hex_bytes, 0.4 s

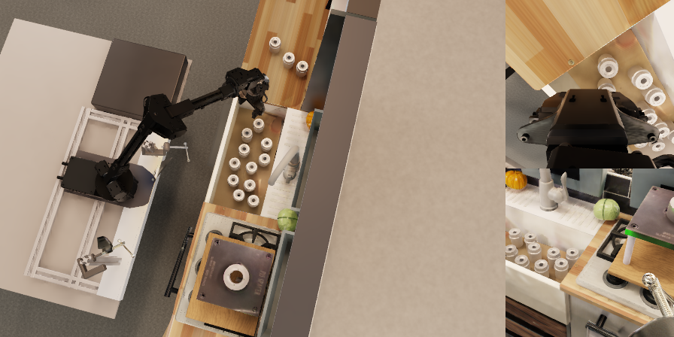R -11 1209 431, -12 98 -14, 66 -3 -75, 47. Camera 1241, 0 98 21, 100 0 0

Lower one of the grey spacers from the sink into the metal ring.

7438E4A527E4629821094
